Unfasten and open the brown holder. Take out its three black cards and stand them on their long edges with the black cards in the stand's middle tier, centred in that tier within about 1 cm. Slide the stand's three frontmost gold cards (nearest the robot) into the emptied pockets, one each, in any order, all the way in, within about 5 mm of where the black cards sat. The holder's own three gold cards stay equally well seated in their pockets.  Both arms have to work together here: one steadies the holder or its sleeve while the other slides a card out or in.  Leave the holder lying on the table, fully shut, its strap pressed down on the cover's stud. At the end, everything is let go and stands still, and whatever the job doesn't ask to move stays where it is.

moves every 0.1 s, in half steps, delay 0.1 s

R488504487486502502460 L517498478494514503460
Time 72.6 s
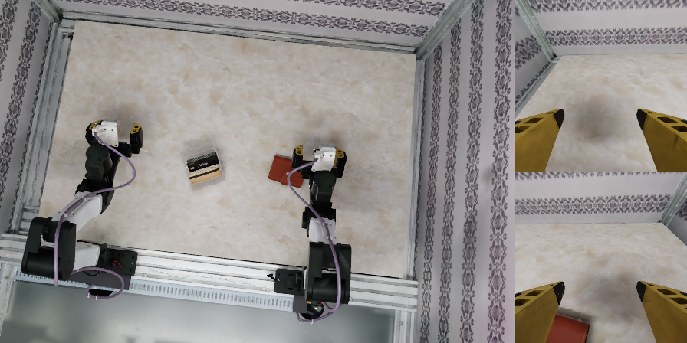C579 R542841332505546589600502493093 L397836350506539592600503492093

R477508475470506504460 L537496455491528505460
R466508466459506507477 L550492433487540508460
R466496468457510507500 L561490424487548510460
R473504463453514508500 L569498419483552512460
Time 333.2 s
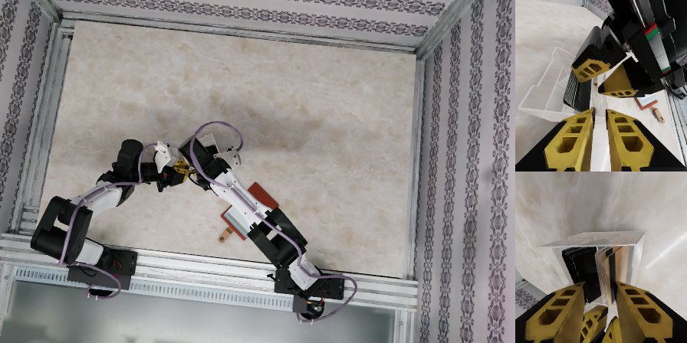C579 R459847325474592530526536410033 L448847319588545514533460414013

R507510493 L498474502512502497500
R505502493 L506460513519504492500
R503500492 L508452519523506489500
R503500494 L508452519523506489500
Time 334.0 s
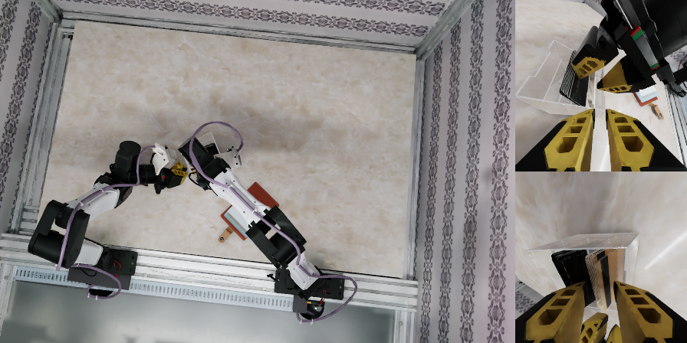C579 R459848325475592529526535410033 L446846318588546515534462414013

R505500493 L505486505505502495500
R505500493 L502494504
R503500494
R503500494
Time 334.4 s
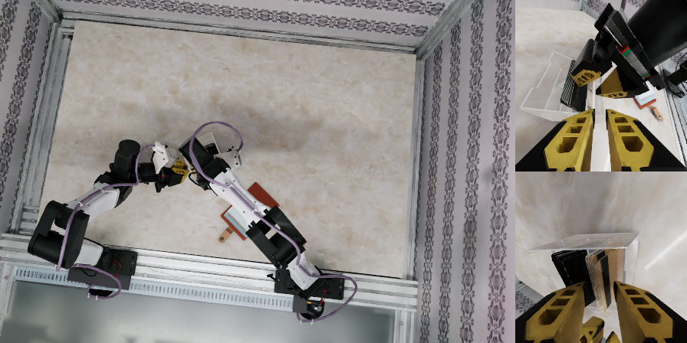C579 R459848325475592529526535410033 L447844319589543515532464412013

R503500494
R505500493
R505500493
R503500494
R503500494
R503500494
R505500493
R505500493
R505500493
R503500494
R505500487 L501502494
R506500481 L501504490
R505500477 L503504488
R507500473 L502504484
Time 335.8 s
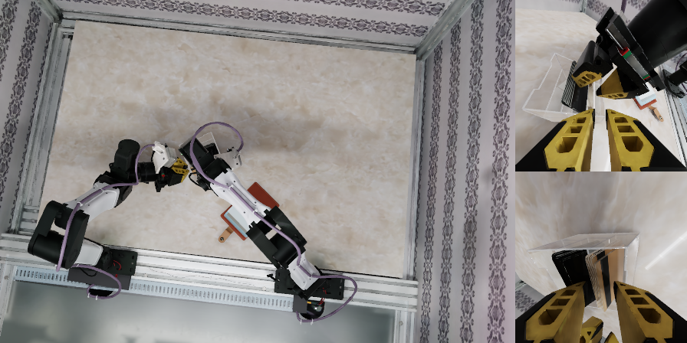C579 R459848325474592530526536410033 L447844319589542515532464412013

R508500467 L502504480
R507502461494500497500 L501504478
R507502457494498497500 L501504474
R507502455492498497500 L503504473
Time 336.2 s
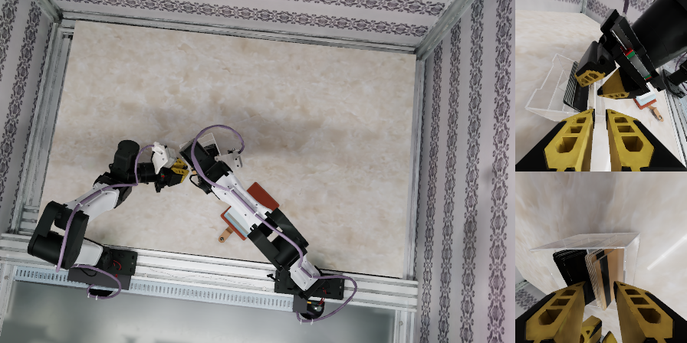C579 R460848324474591532525538411033 L447844319589542515532465412013

R505502459492498497500 L503506475
R504504465490498497500 L502508482
R502504468490498497500 L500508484
R502504468490498497500 L500508486
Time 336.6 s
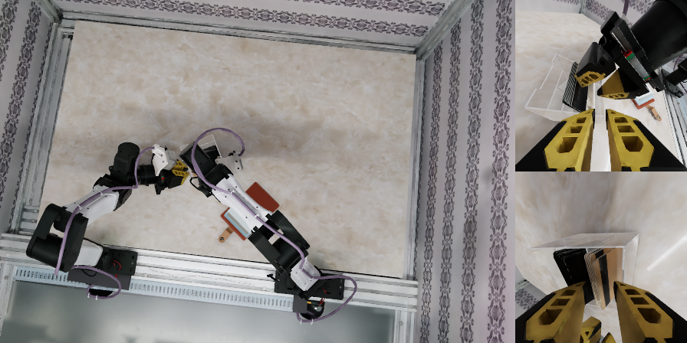C579 R460848323474591532525538411033 L448843318590542515531465412013

R502504468490498497500 L500508486
R502504468490498497500 L500508484
R502504469490498497500 L501506488
R502504469490498497500 L499502494
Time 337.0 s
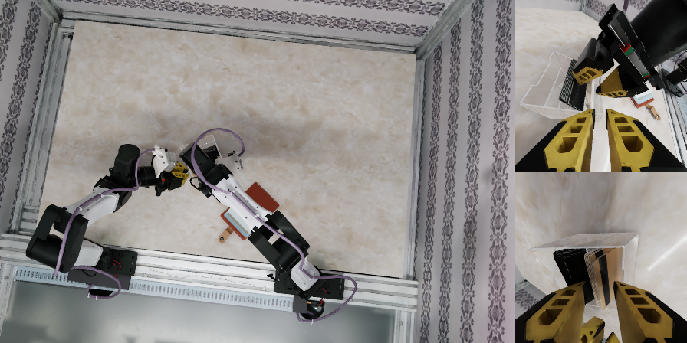C579 R460848323475591532524538411033 L447844316589542515532464412013

R502504469490496497500
R502504469490496497500
R502504469490496497500
R502504469490496497500
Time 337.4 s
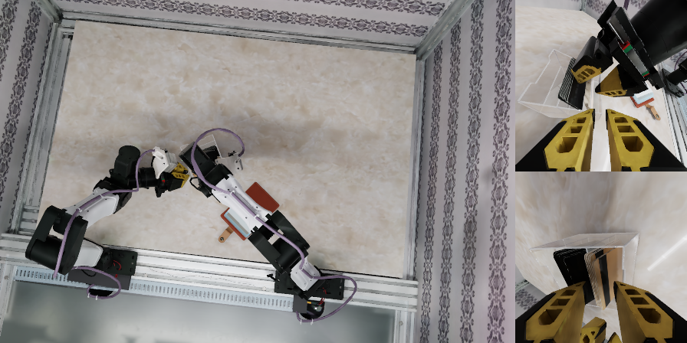C579 R460848323475591532524538411033 L447844316589543516533464413013

R504504463490496497500
R505504457490496497500
R506504453490496497500
R506504453490498499500
R505504461490498499500
R502504468490498499500
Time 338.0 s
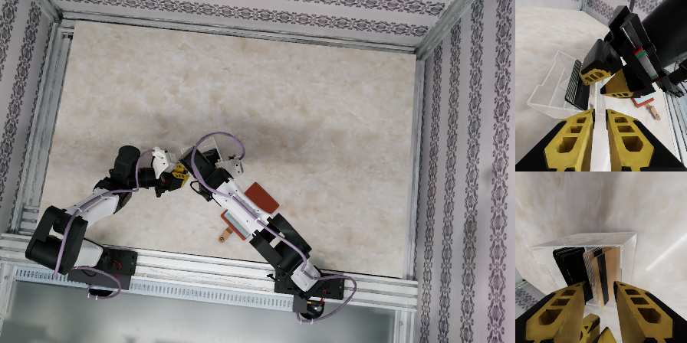C579 R460848320475591532525538411033 L447844316589543516533464413013

R501504474490498499500
R501504474492498499500
R501504474492498499500
R501504474492498499500
R501504474492496499500
R501504474492496499500
R500504470492496499500
R502504466492496499500
R504504463492496499500
R503506461490498499500
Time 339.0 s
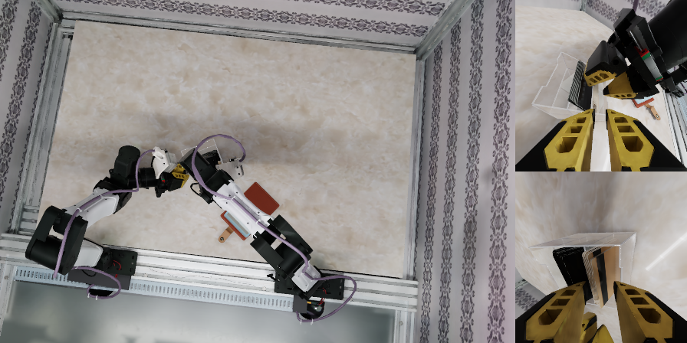C579 R461847318475591532525538411033 L447844316589543516533464413013

R502506466490498499500
R500506470490498499500
R501506472490496499500
R501506472490496499500
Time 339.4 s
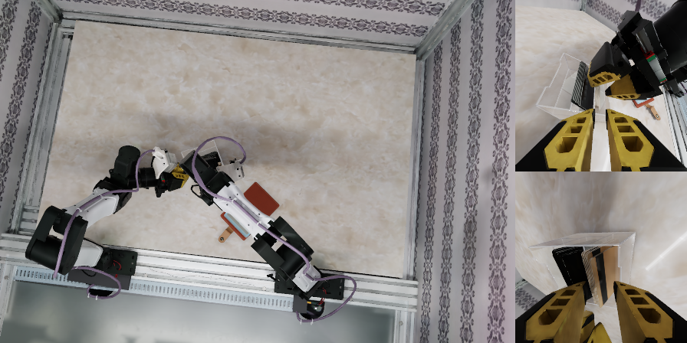C579 R461847317475591532524538411033 L447844316589543516533464413013

R501506472490496499500
R501506472490496499500
R501506472492496499500
R501506472492496499500
R501504478492496499500
R500504486490496499500
R501504492490496499500
R500502498490496499500
R502502498492498499500
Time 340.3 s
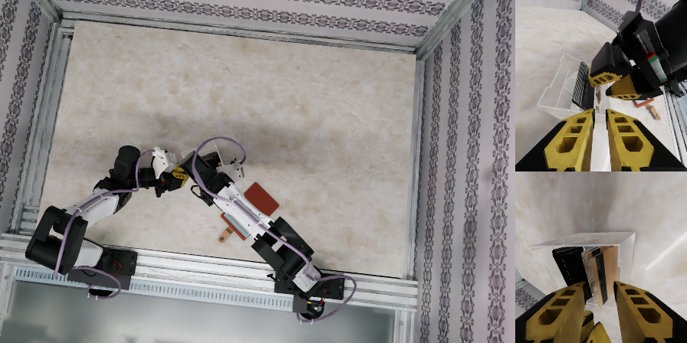C579 R461847317475591532524538411033 L447844316589543516533464413013

R498502502492496499500
R497502508492496499500
R497502508492496499500
R497500508494496501500
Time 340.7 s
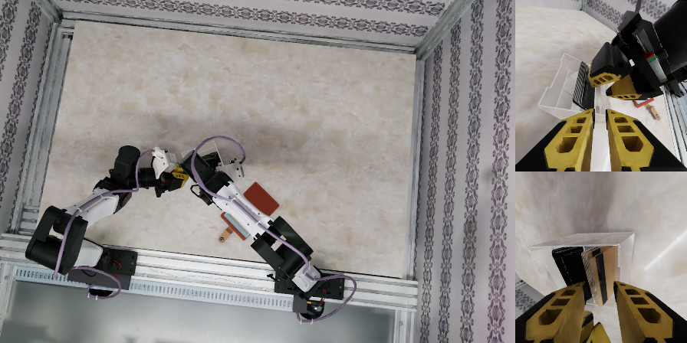C579 R461848317476592531525537410033 L447844316589543516533464413013

R497500506494496501500
R497500506496496500500
R497500506496496500500
R497500504496496502500
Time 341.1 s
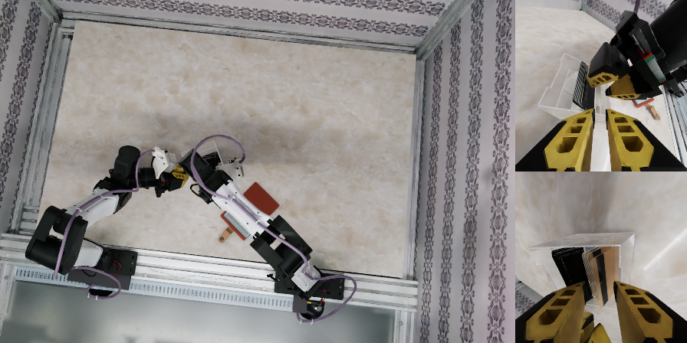C579 R461848317476592530525536410033 L447844316589543516533464413013

R497500504
R497498504
R496498502
R496498502
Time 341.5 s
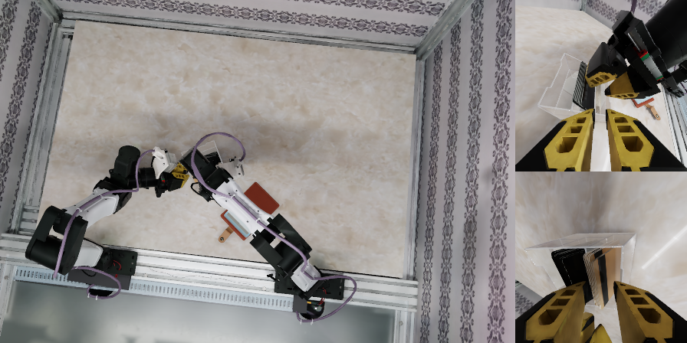C579 R461848318476593528526534410033 L447844316589543516533464413013

hold
R498498502
R498498502500500502495 L508500503502498502500
R498498502500498502495 L515498506506498503500
R498496502500498504495 L519498510511496505500
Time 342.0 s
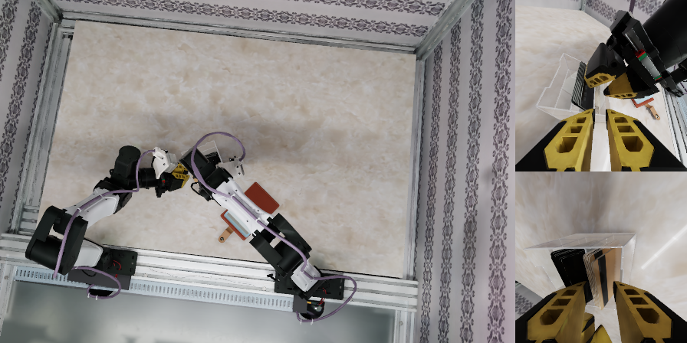C579 R461848318475593527527534410031 L448844315589543515532464412013

R497494504501496506495 L519498520515492506500
R497494504501496506500 L517500526517488506500
R497494504501496506500 L516500528517488506500
R496494502503498506500 L509502527513488505500
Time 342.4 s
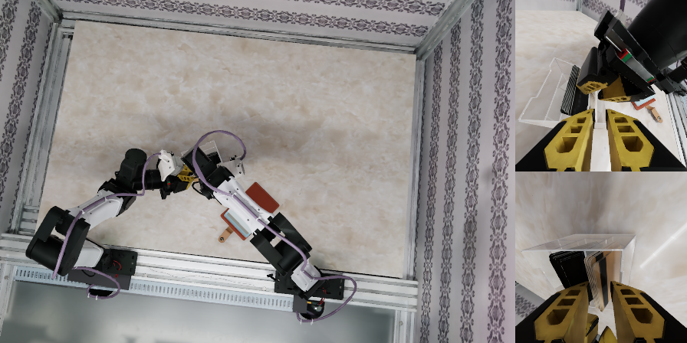C579 R461848318474593526527532409025 L452844315589543516531469410013

R496494502503498506500 L503506524507488505500
R496494502503496506500 L499512522504490503500
R496494502503496508500 L498516518502492504500
R498494502501496508500 L498518516502492504500
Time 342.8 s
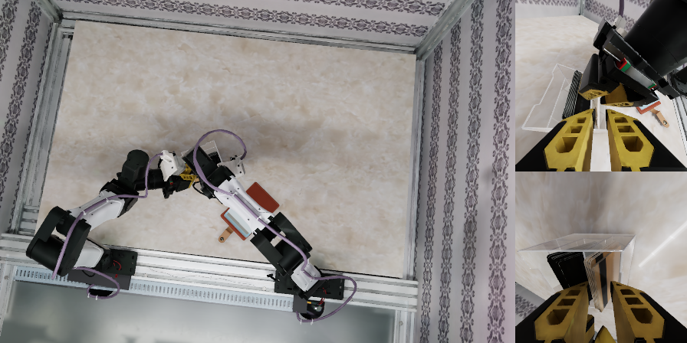C579 R461849318473593524528532410025 L453843316588543520533473410013

R498494502501496508500 L496524515498492504500
R500492500501496506500 L495530513499492506500
R500492498501496506500 L495532511497494506500
R502492498501496506500 L495532511497494506500
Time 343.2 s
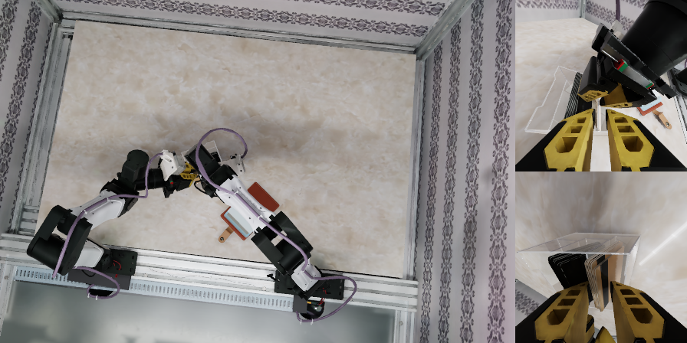C579 R461849319470592524529533410025 L453843316588542520533474409013

R502492496 L495528511498494504500
R502492498 L495524511498494504500
R500492500 L495522511498494504500
R500492500 L495520511498494504500
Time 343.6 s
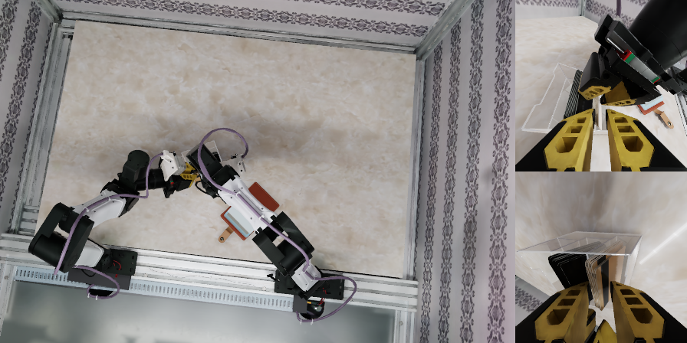C579 R461849318468592524529534411025 L453844316588543520534474410013

R500492500 L495520511498494504500
R500492500 L495518509498494504500
R498494500 L495516507497494504500
R498494502 L494516503495494507500
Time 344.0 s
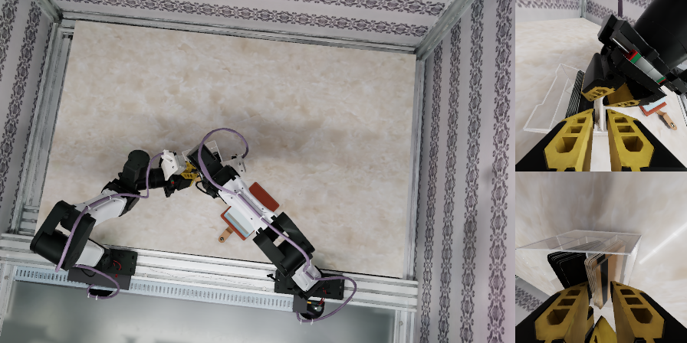C579 R461849318467592523530534411025 L453845317588542521534475409013

R498494502 L494516501495496505500
R498494502 L494516501495496505500
R498494502 L494516501495496505500
R498496502 L494516499495496505500
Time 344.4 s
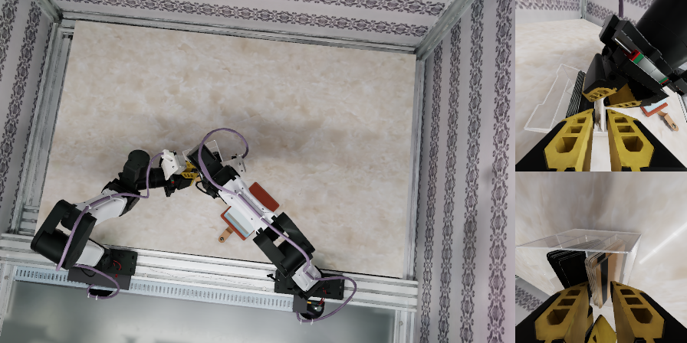C579 R461849318467591524530534411025 L453845318588541522534475409013

R498496502 L494516497493496505500
R498496502 L494516497493496507500
L494514497493496507500
R498496502 L494516497495498507500
R498496502 L494514497495498505500
R498496502 L494516497495498505500
L494514497495498507500
L494514497495498507500
L494514497495498507500
L494516497493498505500
L494516497493498505500
L494514497495498507500
L494514497495498507500
R498498504 L494516497493498507500
R497498506 L494514497495498505500
R497498508 L494514497495498505500
R497500508 L494516497493498507500
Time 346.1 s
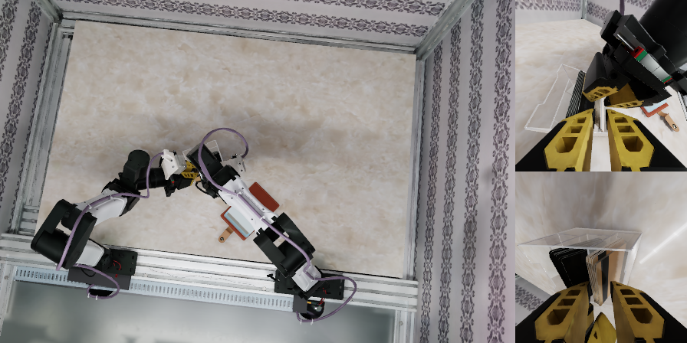C579 R461848318467591524529534411025 L453845318588541522534475409013

R499504508 L494514497495498507500
R499508506 L494514497495498507500
R501506506 L494516497495498507500
R501506506 L494516497493498505500
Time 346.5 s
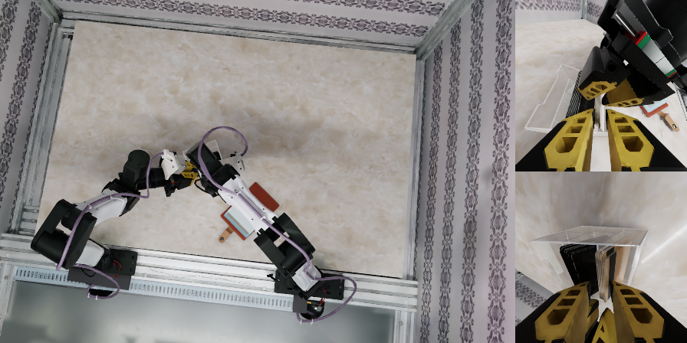C579 R460846320466591525529535411025 L453845318588541522534475409013

R501504506 L494514497493498505500
R501504506 L494514497495498507500
R500504504 L494514497495498507500
R500506504496500497500 L494514497495498505500
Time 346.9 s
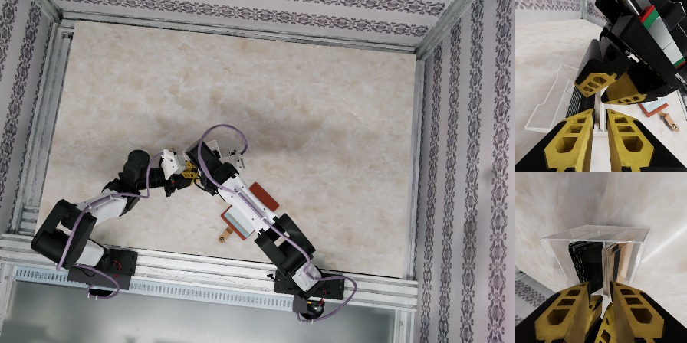C579 R460844320466591525529535411025 L453845318588541522534475409013

R502510502496500497500 L494514497495498505500
R502516502496500497500 L494516497493498507500
R504520498495500495500 L494514497495498507500
R504520500496500497500 L494514497495498505500
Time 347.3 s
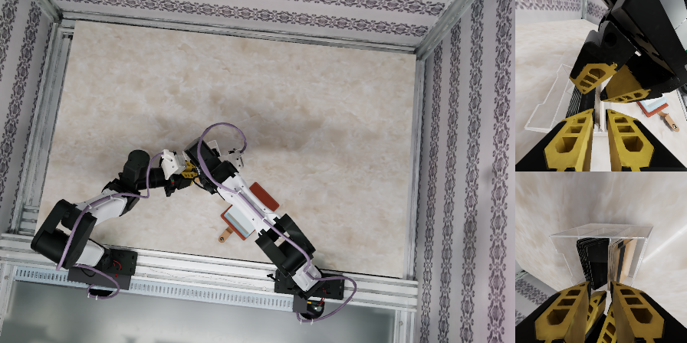C579 R460842321466590525528536411025 L453845318588541522534475409013

R502520500 L494516497493498505500
R502520500 L494516497493498507500
R502520500 L494514497495498507500
R502520500 L494514497495498505500
R502520500 L494516497495498507500
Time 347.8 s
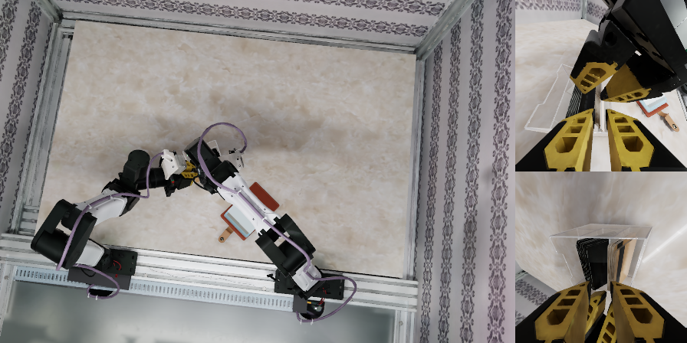C579 R460842321466591525528535411025 L453845318588541522534475409013

R502516498 L494516497493498507500
R500510498 L494514497495498505500
R500508498 L494514497495498505500
R500508498 L494516497493498507500
R502508498 L494516497493498507500
R502508498 L494516497495498507500
R502508498 L494514497495498505500
R502508498 L494514497495498505500
R502508498 L494514497495498507500
R503506494 L494516497495498507500
R505504489498502498500 L494516497493498505500
R507508487 L494516497493498507500
R506514485 L494514497495498507500
R506520483 L494514497495498505500
R508526483 L494514497495498505500
R510530483 L494514497495498507500
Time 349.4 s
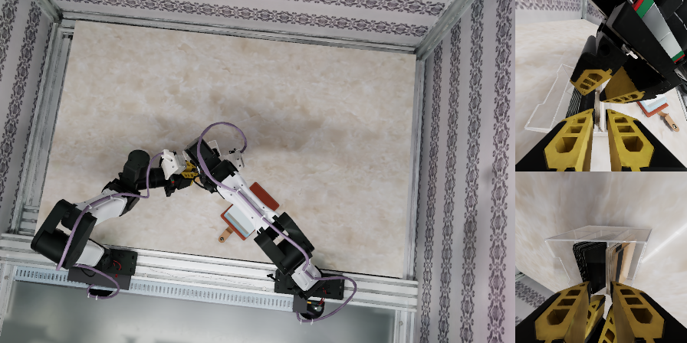C579 R460844321467591524529534411025 L453845318588541522534475409013

R512536482 L494516497493498507500
R510536485498504496500 L494516497495498505500
R511536489496504497500 L494514497495498505500
R509536491495504495500 L494514497495498507500
